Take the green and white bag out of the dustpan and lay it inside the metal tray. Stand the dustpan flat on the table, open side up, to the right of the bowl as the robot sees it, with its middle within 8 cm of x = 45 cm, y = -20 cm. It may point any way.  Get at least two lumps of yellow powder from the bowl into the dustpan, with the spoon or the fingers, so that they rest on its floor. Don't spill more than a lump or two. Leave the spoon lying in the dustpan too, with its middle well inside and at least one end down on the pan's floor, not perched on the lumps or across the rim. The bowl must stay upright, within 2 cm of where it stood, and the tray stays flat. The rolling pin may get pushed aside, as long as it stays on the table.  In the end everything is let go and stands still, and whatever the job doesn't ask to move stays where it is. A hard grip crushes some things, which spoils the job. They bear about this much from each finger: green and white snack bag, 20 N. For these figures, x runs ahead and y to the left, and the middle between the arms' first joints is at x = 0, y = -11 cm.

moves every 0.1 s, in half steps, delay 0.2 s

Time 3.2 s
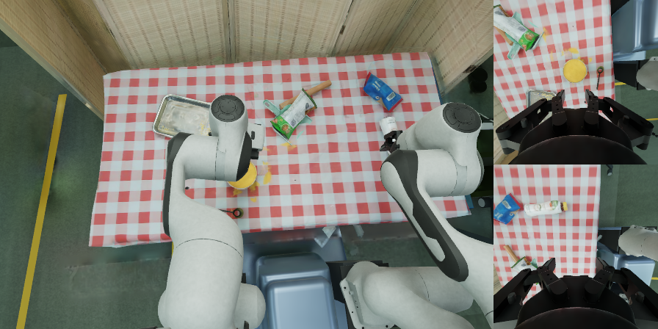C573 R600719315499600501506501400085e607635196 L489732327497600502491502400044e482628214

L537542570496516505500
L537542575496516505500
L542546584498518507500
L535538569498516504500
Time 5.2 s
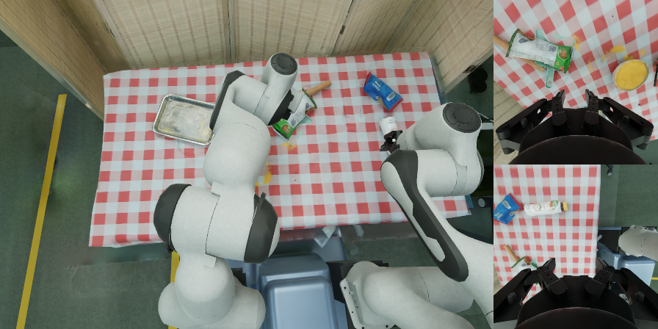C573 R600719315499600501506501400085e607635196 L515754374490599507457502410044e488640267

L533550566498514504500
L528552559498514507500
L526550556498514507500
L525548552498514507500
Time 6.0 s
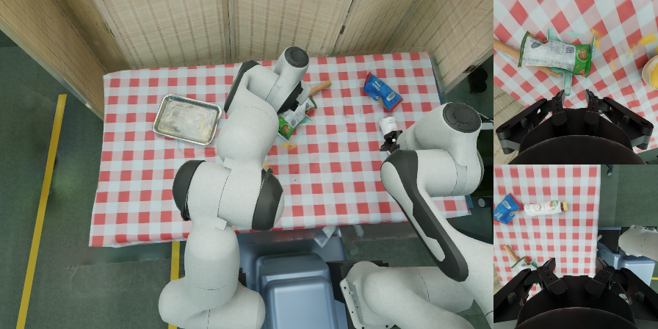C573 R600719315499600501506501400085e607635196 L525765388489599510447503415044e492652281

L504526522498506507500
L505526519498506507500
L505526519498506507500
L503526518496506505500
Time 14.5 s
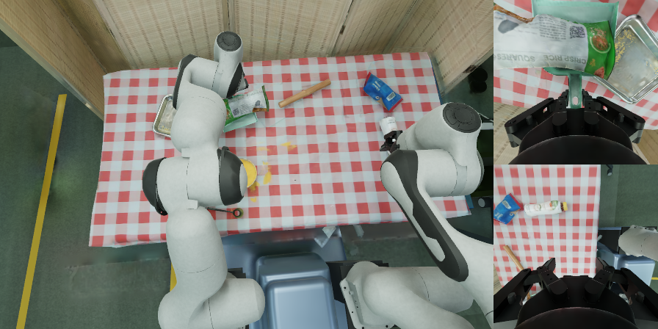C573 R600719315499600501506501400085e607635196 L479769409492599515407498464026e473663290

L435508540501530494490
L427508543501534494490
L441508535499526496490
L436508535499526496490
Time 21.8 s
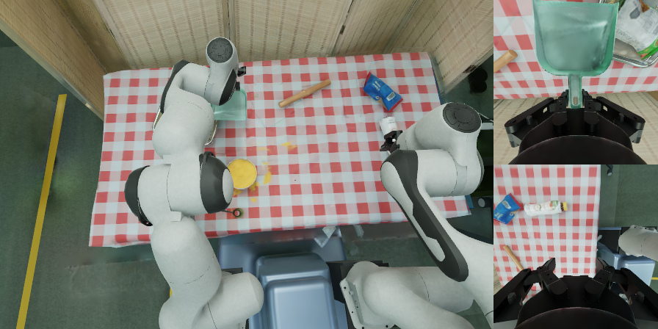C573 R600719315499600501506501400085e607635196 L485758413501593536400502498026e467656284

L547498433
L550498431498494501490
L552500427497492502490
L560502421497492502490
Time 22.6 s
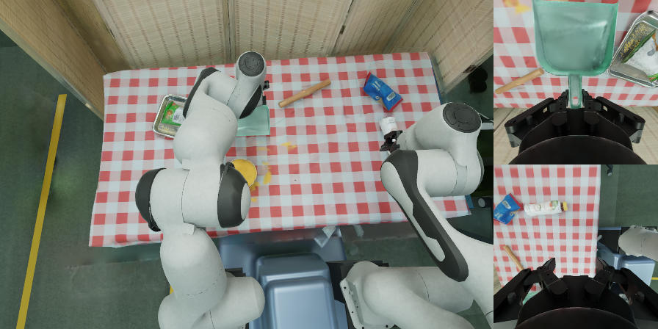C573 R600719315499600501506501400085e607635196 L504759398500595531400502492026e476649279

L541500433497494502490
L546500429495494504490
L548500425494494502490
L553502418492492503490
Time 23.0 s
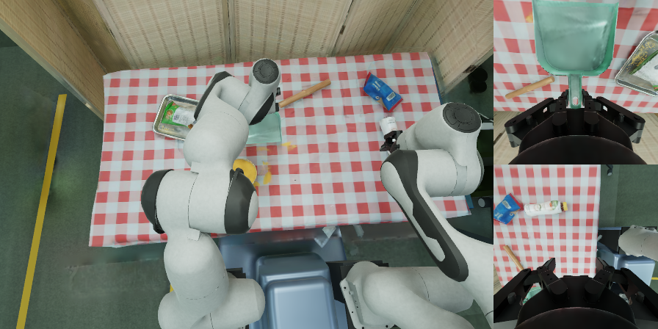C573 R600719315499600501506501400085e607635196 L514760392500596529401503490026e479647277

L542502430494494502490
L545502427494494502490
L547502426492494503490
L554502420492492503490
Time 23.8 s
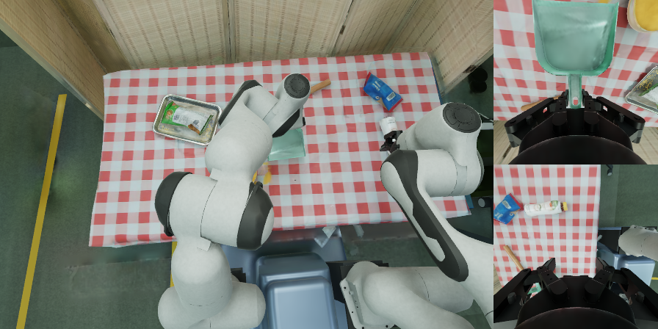C573 R600719315499600501506501400085e607635196 L532762377498597523401502483026e486644272

L543502431494494502490
L545510430494494502490
L545516430491494502490
L551524425491492502490
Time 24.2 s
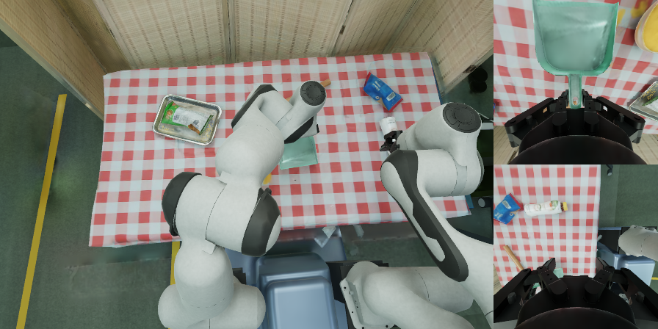C573 R600719315499600501506501400085e607635196 L542763369498598520402502480026e489643271

L541548435493494501490
L528568451
L512570466
L501572482
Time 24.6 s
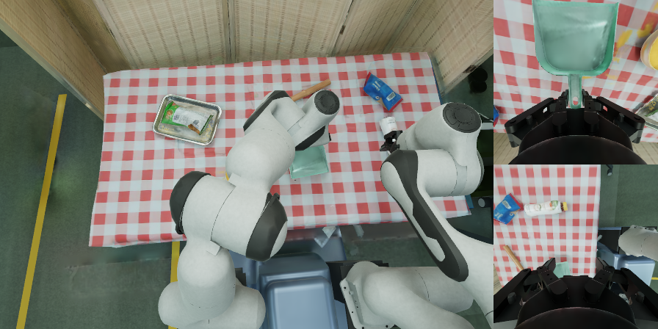C573 R600719315499600501506501400085e607635196 L550766361496598517403500477026e492643271

L498566491
L498558494
L501550494
L504542495
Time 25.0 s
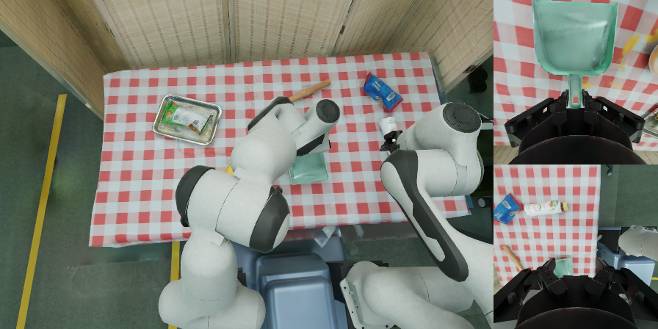C573 R600719315499600501506501400085e607635196 L550776359495599515403499476026e494646274

L505532496
L505528496
L504526499
L504524499
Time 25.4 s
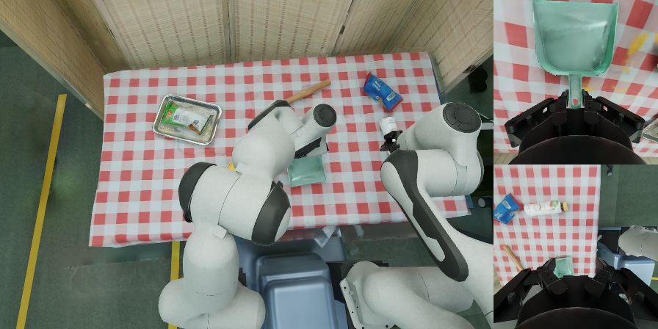C573 R600719315499600501506501400085e607635196 L550781358495599515403499476026e495649277

L504522499
L506520498
L506518498
L507516499
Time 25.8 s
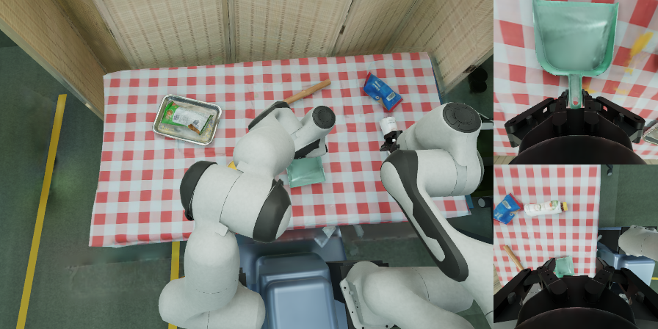C573 R600719315499600501506501400085e607635196 L550783358495599515403499476026e495650278

L506512501
L504510499
L504508499502502499522
L504508499502502499522
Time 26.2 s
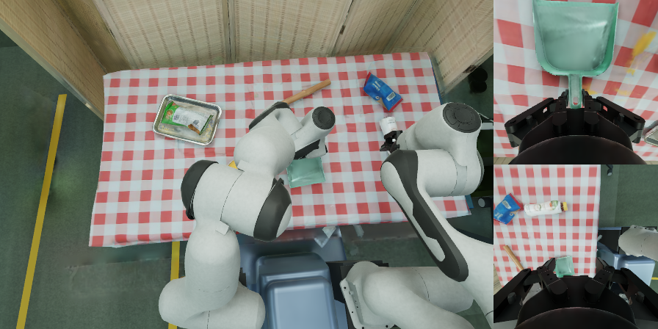C573 R600719315499600501506501400085e607635196 L550785358495599515403499476026e495650279

L506508498502502499522
L503508498500500497515
L503508498500500497506
L499504498
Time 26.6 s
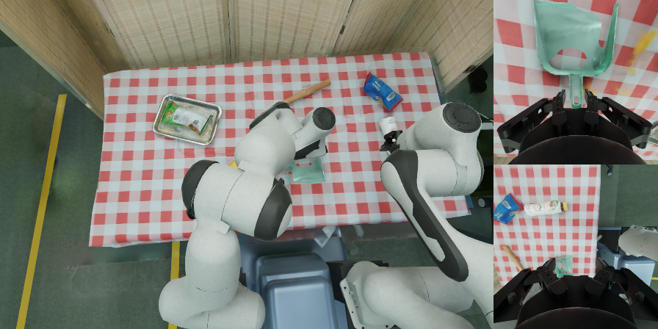C573 R600719315499600501506501400085e607635196 L550785358495599516403499477045e496651279

hold
hold
L498498497
L499498496
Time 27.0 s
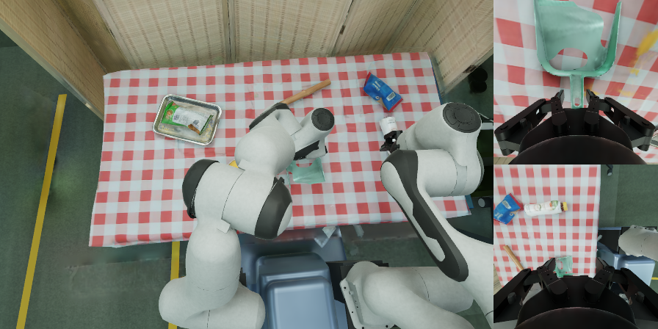C573 R600719315499600501506501400085e607635196 L551786358496599516403500477048e496651279

L499498496
L499498496
L499498496
L498498497
L498498497
hold
hold
L499496498
L499496498
L499496498
L499496498
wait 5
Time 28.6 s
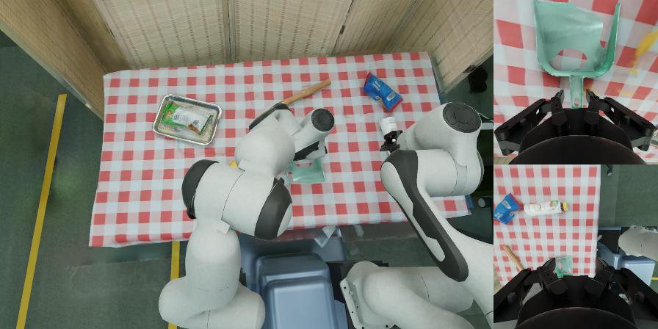C573 R600719315499600501506501400085e607635196 L550786358496599516403500477048e495651279

hold
L500484500
L500466500
L484432492497498500500
L467402483494496499500
L440414468491494502500
L420434456490494500500
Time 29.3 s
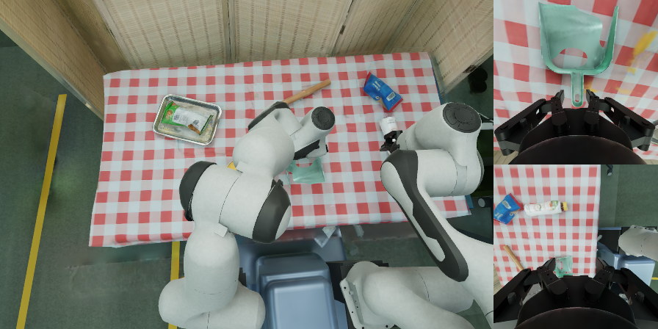C573 R600719315499600501506501400085e607635196 L550781358497599517403502476048e494648277

L413462446488496501500
L409486441487496500500
L411496440489496499500
L415500442489496499500
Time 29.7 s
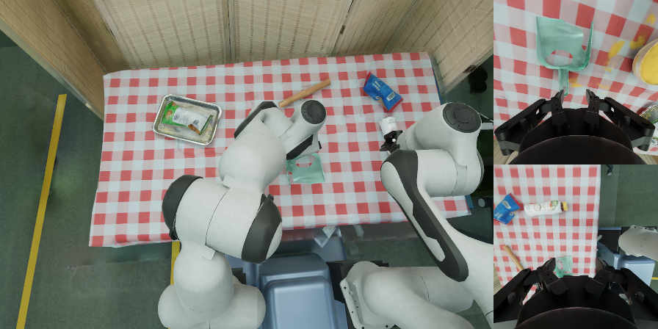C573 R600719315499600501506501400085e607635196 L540771355497599514404501471048e489641268

L417498445492496496500
L420496448492498496500
L421496450494498495500
L421494453494498495500
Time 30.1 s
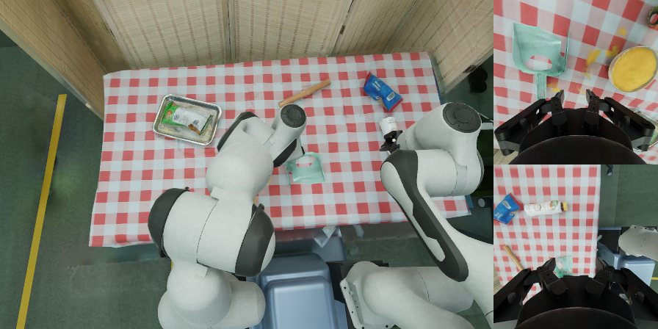C573 R600719315499600501506501400085e607635196 L526772347496600509405499467048e485637262

L421494453494496495500
L423494453494496495500
L427494455496496495500
L437494461496498495500
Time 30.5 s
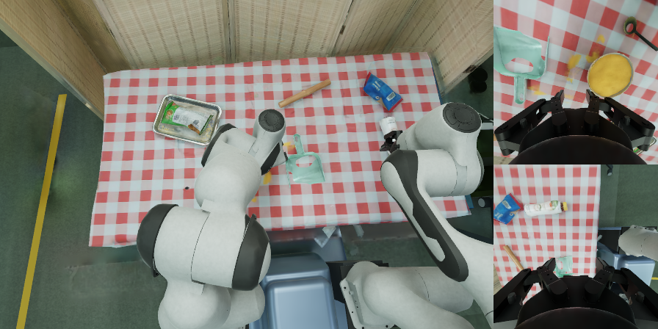C573 R600719315499600501506501400085e607635196 L512772340497600504407499464048e483634255

L447494468
L459494473498500497500
L470494480
L481494489
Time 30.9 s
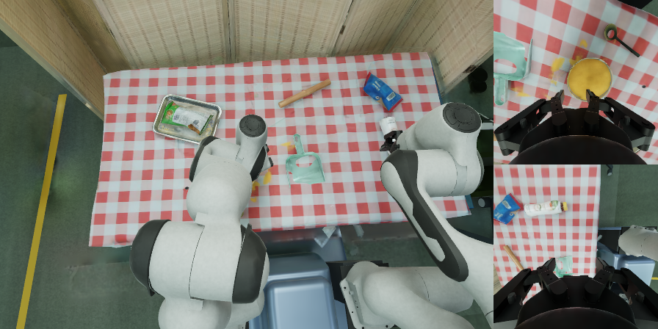C573 R600719315499600501506501400085e607635196 L501772334498600502408499461048e482631250

L485496491499502496493
L488496494499502496493
L485496494
L484496495
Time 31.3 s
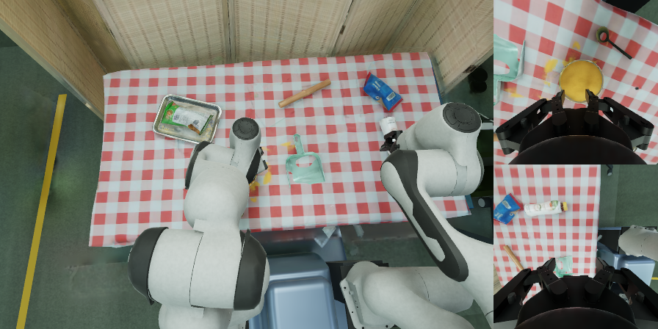C573 R600719315499600501506501400085e607635196 L498772332498600501408498460043e482631248

L484496495499502496500
L485496497
L490496497
L496496501
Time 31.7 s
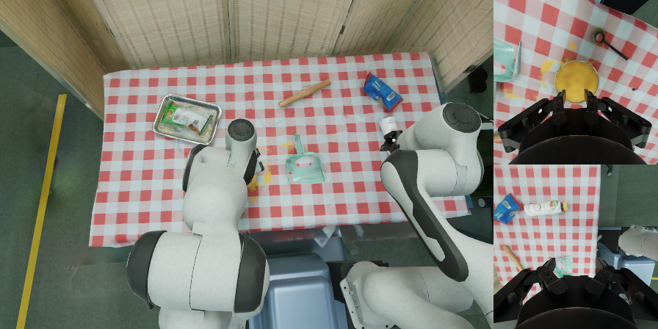C573 R600719315499600501506501400085e607635196 L495772330498600500408498460040e482630247

L501496502
L502496503
L504496505
L504496505
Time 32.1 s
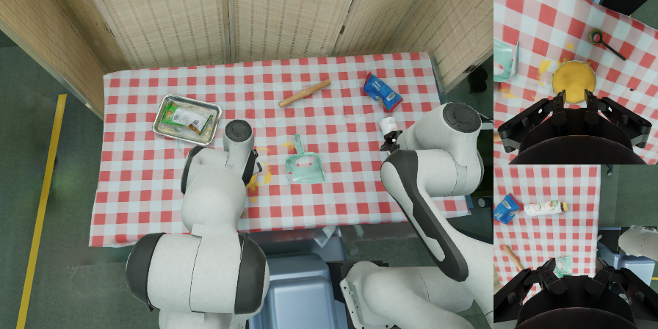C573 R600719315499600501506501400085e607635196 L494772330498600500409498460040e482630246

L504496505
L502498503
L502498503
L502500503
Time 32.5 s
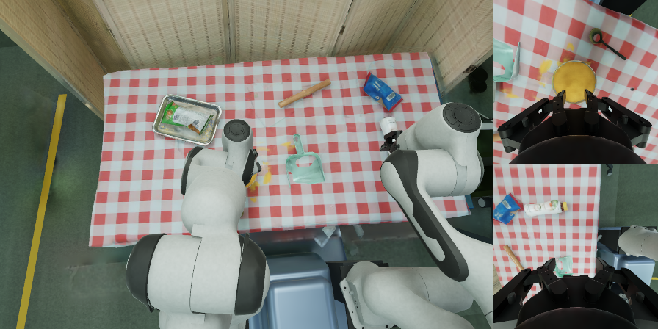C573 R600719315499600501506501400085e607635196 L494772330499600500408499461040e482630246

L504500502
L504500502
hold
hold
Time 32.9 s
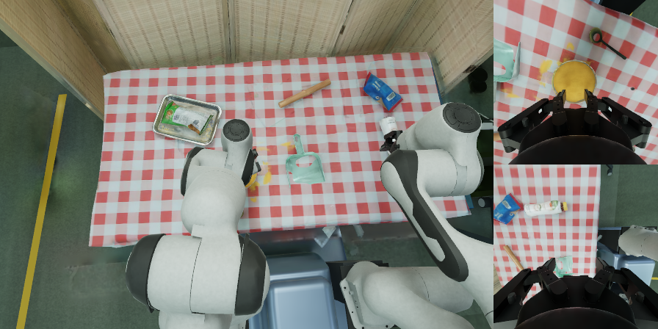C573 R600719315499600501506501400085e607635196 L494772330500600500408500461040e482630246

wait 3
L500514500
L500530500
L499530498
L499540496
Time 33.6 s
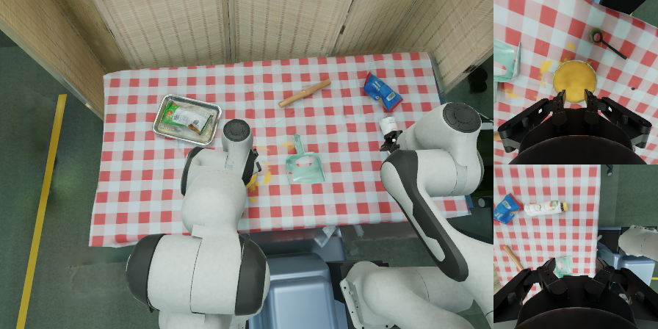C573 R600719315499600501506501400085e607635196 L494772330500600501408500461040e482630246

L499542496
L499536496
L500534497
L500530497
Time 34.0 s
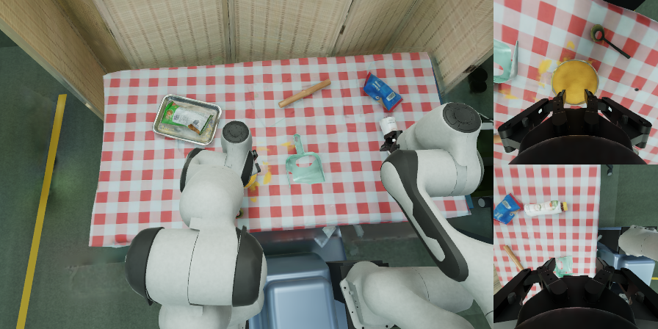C573 R600719315499600501506501400085e607635196 L494775330500600501408501461040e481631249

L500528497
L500528497
L502528499
L502528499
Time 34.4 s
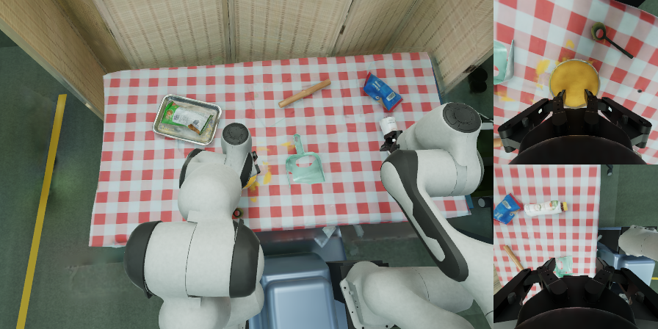C573 R600719315499600501506501400085e607635196 L494778330500600500408501461040e480632251

L502528499
L502528499
L502524499
L502520499
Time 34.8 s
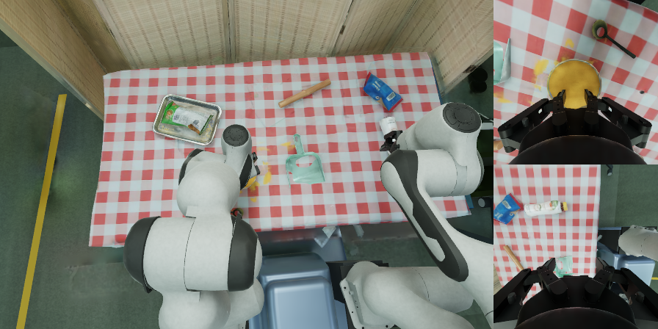C573 R600719315499600501506501400085e607635196 L494780330500600501408500461040e479633253

L503518498
L503518498
L503516498
L503514498
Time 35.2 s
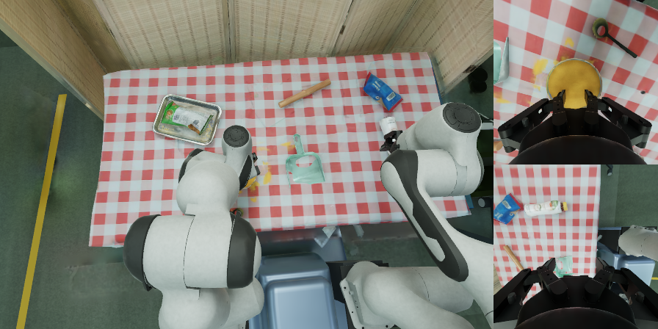C573 R600719315499600501506501400085e607635196 L493781330500600501408500461040e479633254

L503510498497498500491
L502506499497498500491
L502504499499500498494
L500502497
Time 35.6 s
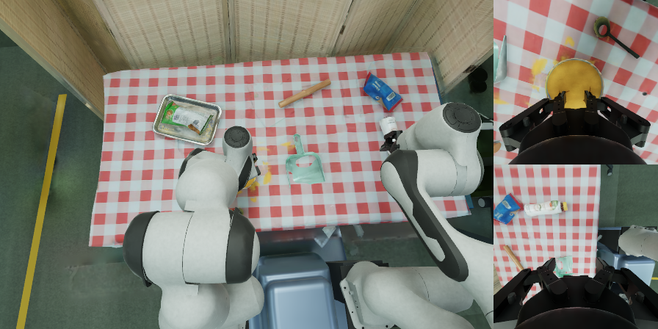C573 R600719315499600501506501400085e607635196 L494782330500600501408500461034e478634256

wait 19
L500484497
L500468497
L503432498499496498500
L509396498498494501500
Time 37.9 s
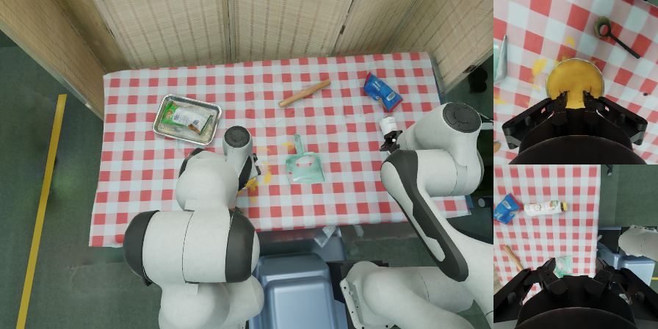C573 R600719315499600501506501400085e607635196 L494782330500600501408500460031e479634255

L534396504501492502500
L557406509502492503500
L573430507502492503500
L585452505501488502500
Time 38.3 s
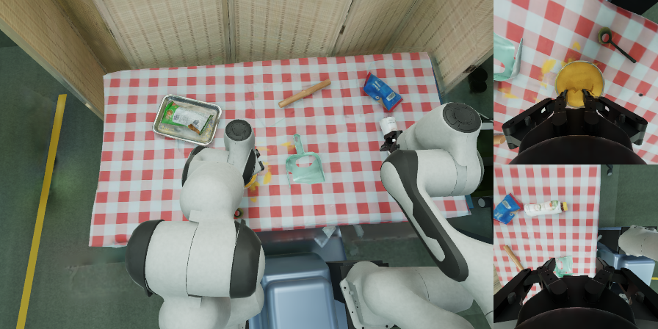C573 R600719315499600501506501400085e607635196 L497775331501600499410501456031e481632251

L592468507501486502500
L593474509501486502500
L594480513500486503500
L593484516500486503500
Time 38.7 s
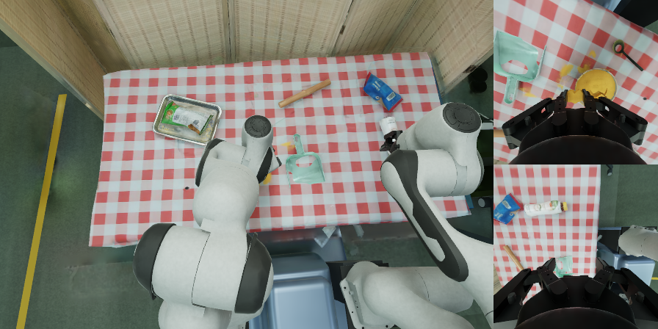C573 R600719315499600501506501400085e607635196 L510770332501600500412501452031e484631248

L592486520500486503500
L593486522498486501500
L593486522498488501500
L593484522500488503500
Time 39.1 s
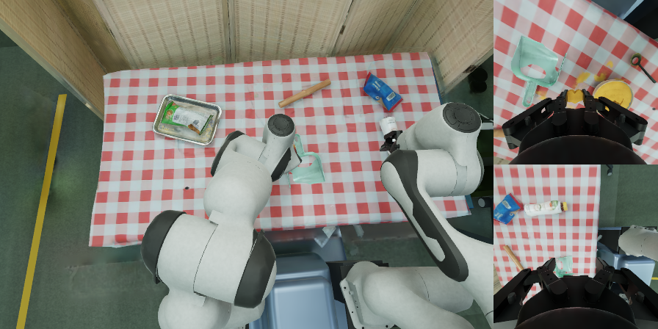C573 R600719315499600501506501400085e607635196 L525770333501600500416501446031e486633252

L596484522500488503500
L596484522500486503500
L597484524500486503500
L588490523500488503500
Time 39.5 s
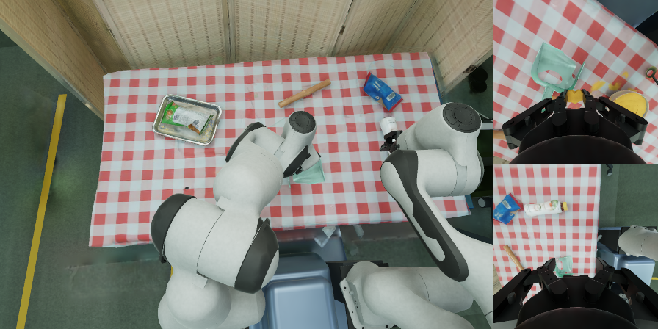C573 R600719315499600501506501400085e607635196 L539771335501600500420501440031e488635259

L576494523500488503500
L560498522501490504500
L547498522502492503500
L536494520502494503500
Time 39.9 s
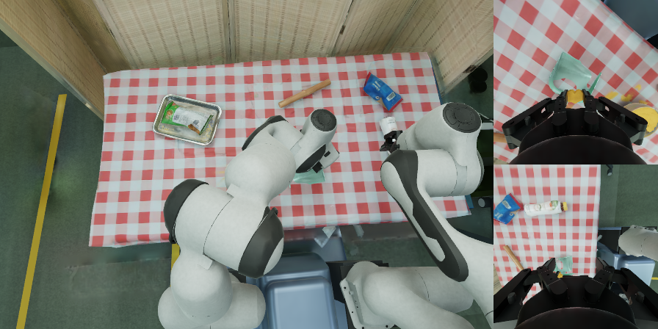C573 R600719315499600501506501400085e607635196 L553772337502600499424501436031e491639265

L525488519502494503500
L516486518502496503500
L512486516
L508488514
